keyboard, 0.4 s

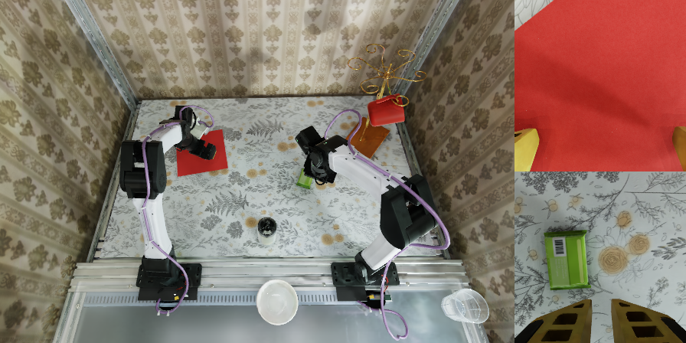R 189 834 465, 14 95 28, 91 -2 -41, 13. L -252 921 633, 14 94 31, 91 0 -41, 93. Camera 933, -2 87 50, 100 2 0

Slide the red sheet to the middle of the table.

R> x8
